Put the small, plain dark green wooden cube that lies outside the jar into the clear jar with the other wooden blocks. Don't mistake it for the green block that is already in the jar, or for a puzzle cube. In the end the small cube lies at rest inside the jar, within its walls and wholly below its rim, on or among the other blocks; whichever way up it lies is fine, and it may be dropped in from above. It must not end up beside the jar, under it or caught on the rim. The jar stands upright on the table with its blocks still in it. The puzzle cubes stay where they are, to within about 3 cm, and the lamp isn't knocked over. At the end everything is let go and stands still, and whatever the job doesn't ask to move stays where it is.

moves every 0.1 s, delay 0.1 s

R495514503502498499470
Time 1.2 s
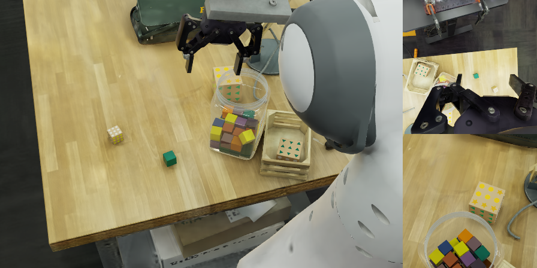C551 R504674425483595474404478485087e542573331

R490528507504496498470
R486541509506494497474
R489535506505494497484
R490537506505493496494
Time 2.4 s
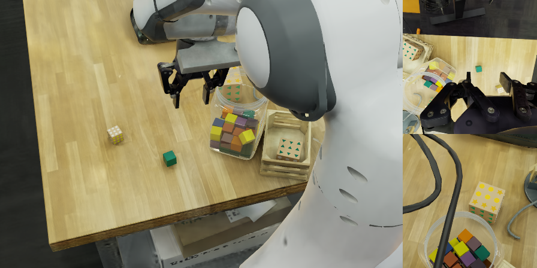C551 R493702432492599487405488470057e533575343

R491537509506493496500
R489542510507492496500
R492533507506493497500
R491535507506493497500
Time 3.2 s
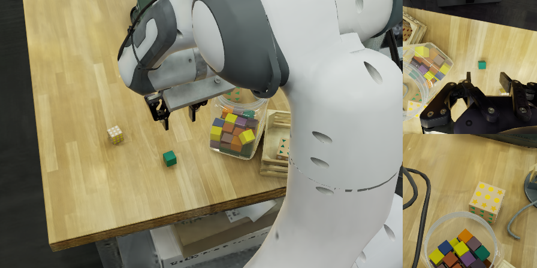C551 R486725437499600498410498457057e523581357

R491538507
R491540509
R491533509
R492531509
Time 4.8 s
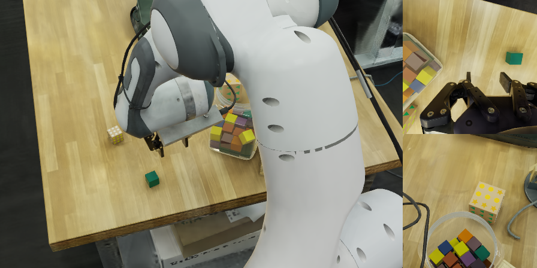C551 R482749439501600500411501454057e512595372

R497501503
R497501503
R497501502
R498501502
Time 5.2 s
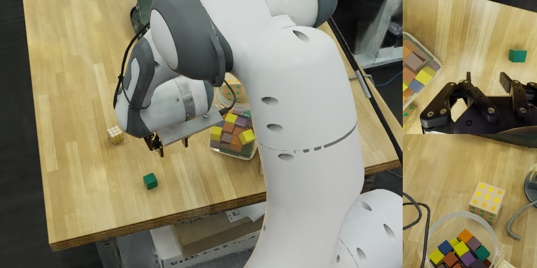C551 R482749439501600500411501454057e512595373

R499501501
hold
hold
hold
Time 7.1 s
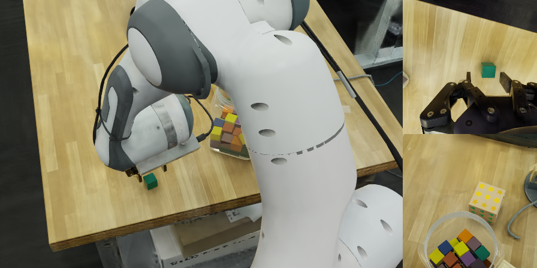C551 R470756426500600500412500452057e505597371

R501510493
R500510493
R499509494
R499507495
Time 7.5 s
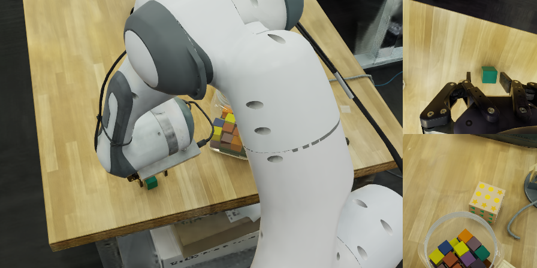C551 R470760425500600500412500452057e503599372

R499504496
R499502497
R498500498
R498500498
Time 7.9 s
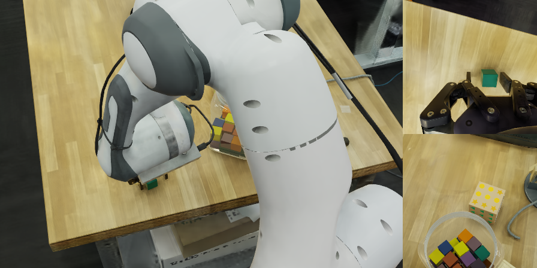C551 R470761424500600500412500452057e503600373

R498500498
R500500499
hold
R503500501
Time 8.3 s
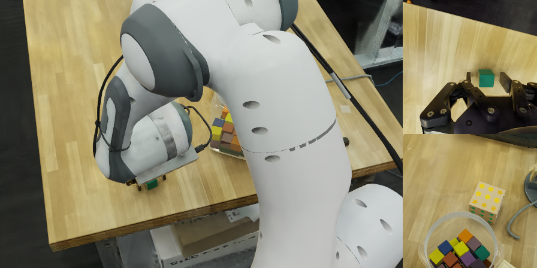C551 R469761423500600500412500453057e502600372

R503500501
R502500501
hold
hold
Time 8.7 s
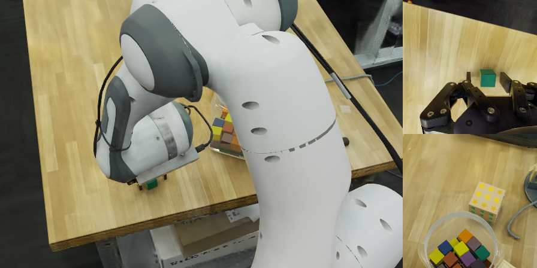C551 R470761424500600500412500453057e502600372

hold
R500500499500500500460
R500500499500500500460
R501500500500500500460
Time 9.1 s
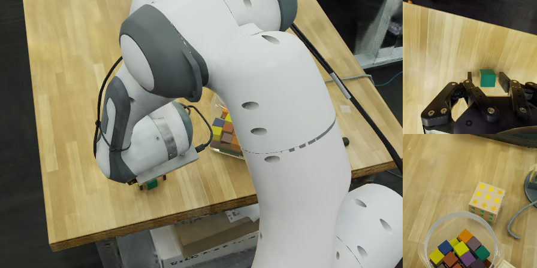C551 R470761424500600500412501453043e502600372

R501500500500500500460
R501500500500500500466
R501500500500500500474
R501500500500500500474
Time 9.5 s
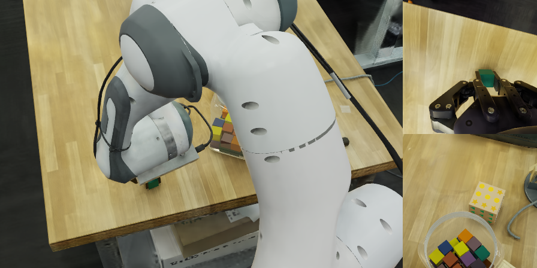C551 R470761424500600500412501453025e502600372

R501500500500500500474
hold
R500500499
R500500499
hold
R502477501
R505454502
R513434507
R522421508
R533418511
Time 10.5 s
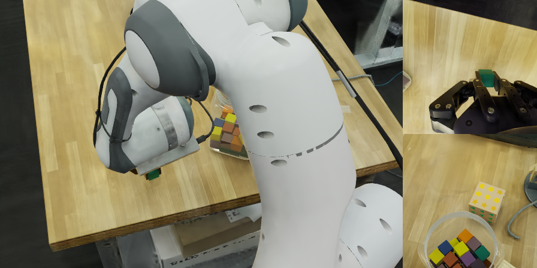C551 R471753427500600502411501455025e506595369

R542421513498497500490
R548426514498497500490
R550430516498496499490
R551434517498496499490
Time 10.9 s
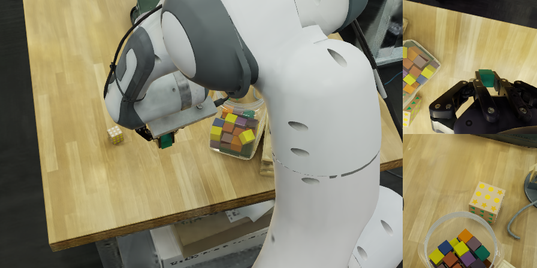C551 R482729435499600501410500456025e519583358

R551437519499496499490
R548449519499496499490
R545459520499496499490
R542467521499496498490
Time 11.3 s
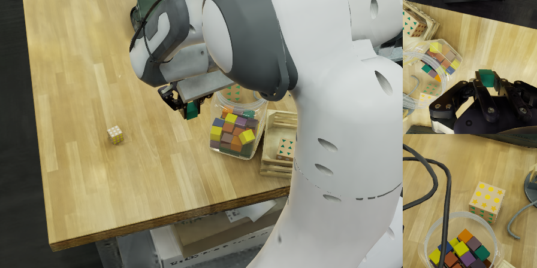C551 R496715442499600501410499456025e528578352

R530478515499496498490
R531483517498496498490
R533487520498496498490
R538488523498496498490
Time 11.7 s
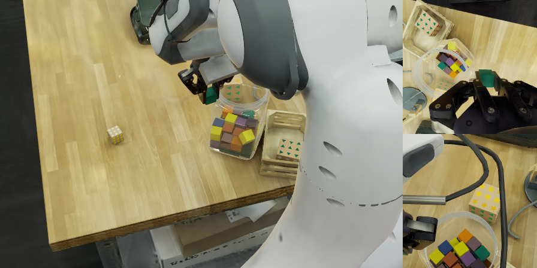C551 R504711446499600501410499456025e531578351

R532490521499497498490
R529495519499497499490
R523499517498496499490
R521501516498496499490
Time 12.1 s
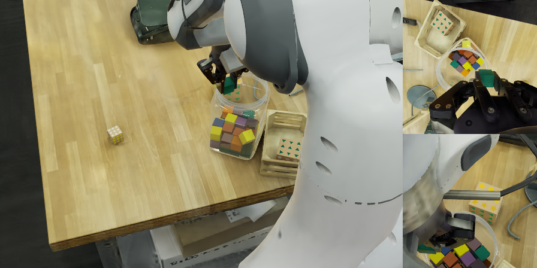C551 R515709451499600502410500455025e532578352

R518501515498497499490
R515500514498497500490
R512499512498497500490
R510498511498497500490
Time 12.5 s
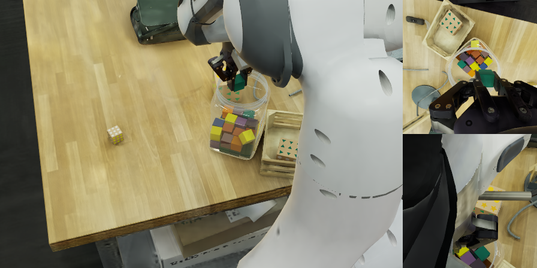C551 R519710454501600502411501455025e532579354

R508498510498498500490
R508498509498498501490
R509498509498498501490
R507498508498498501490
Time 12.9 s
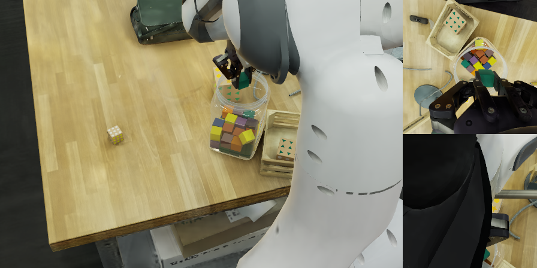C551 R522710456501600502411502455025e532579356

R505497506498498501490
R502497505498497501490
R500497504498497501490
R500497504498498501490
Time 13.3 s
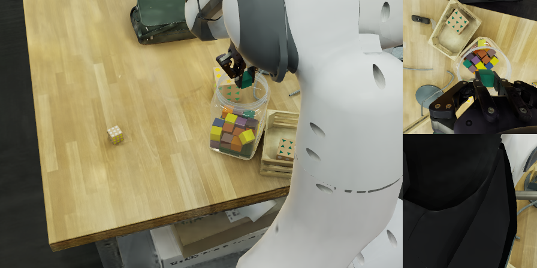C551 R523710457501600502411502455025e532580356

R500497504498498501490
R500497504
R500498503
hold
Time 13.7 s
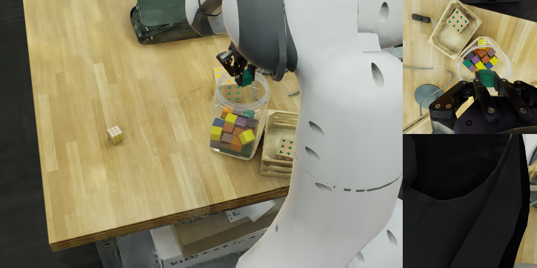C551 R523710458500600501411500454025e532580357

hold
hold
hold
hold
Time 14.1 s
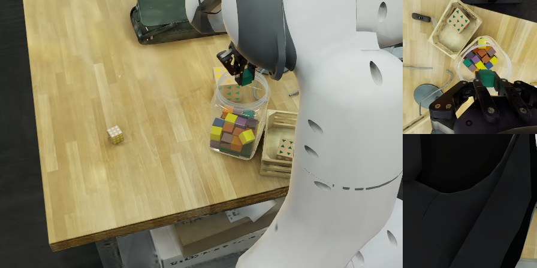C551 R523710458500600500412500453025e532580358

hold
hold
R501499499500500500532
R500499499500500500532
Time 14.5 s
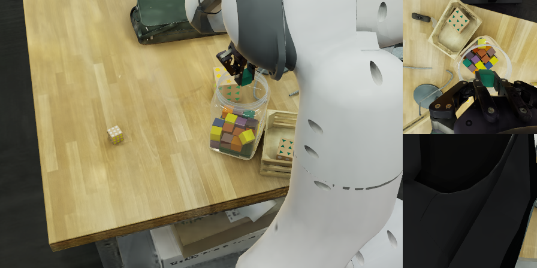C551 R523710458500600500412500453025e532580358

R500499499500500500532
R500499499500500500523
R500498499500500500514
R500498499
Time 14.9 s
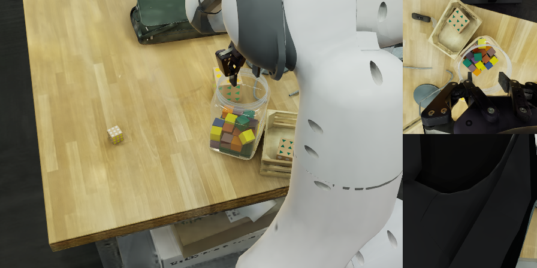C551 R523710458500600500412500453055e532580357

R500474499
R500450499
R500451499
R502463499
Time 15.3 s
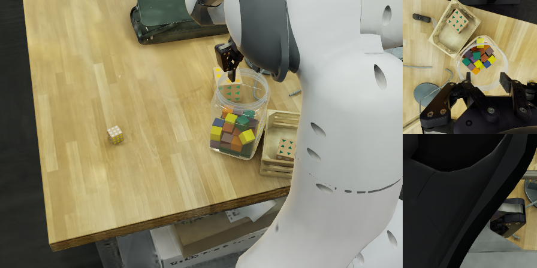C551 R522704458499600499412499453057e533579356

R505482497
R507496497500500497500
R507502497500501496500
R507503498500501496500
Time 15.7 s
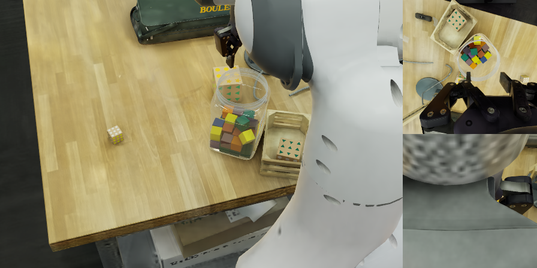C551 R521696458498600500412498452057e535577351

R506503498500501497500
R504502498
R502502499
hold
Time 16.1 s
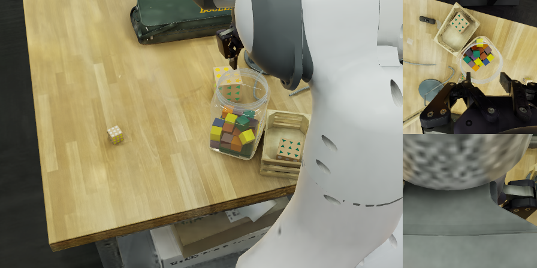C551 R523697458500600499412500453057e535577351

hold
hold
hold
hold
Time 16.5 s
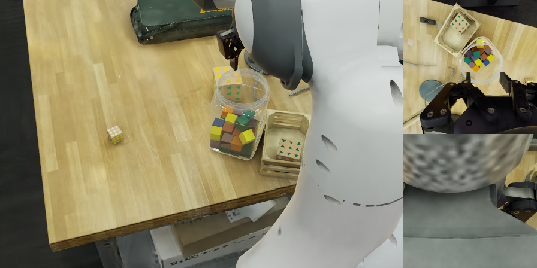C551 R523697458500600499412500453057e535577351

hold
hold
hold
hold
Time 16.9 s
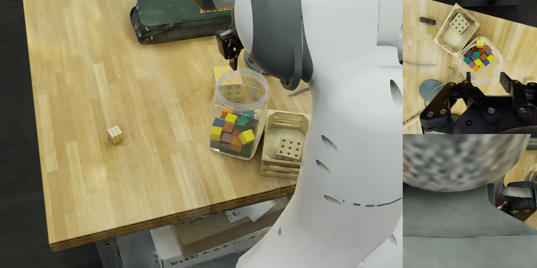C551 R523697458500600499412500453057e535577351

hold
hold
hold
hold
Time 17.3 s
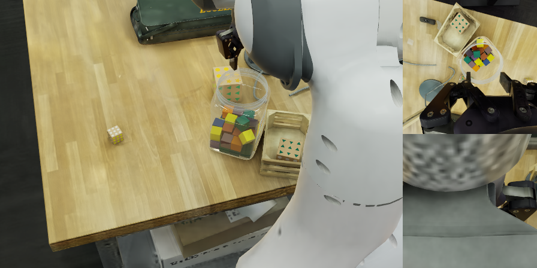C551 R523697458500600500412500453057e535577351

hold
hold
hold
hold
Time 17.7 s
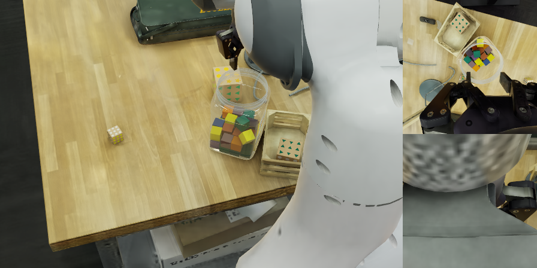C551 R523697458500600500412500453057e535577351

hold
hold
hold
hold
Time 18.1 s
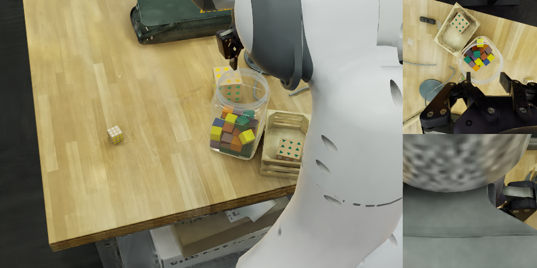C551 R523697458500600500412500453057e535577351

done
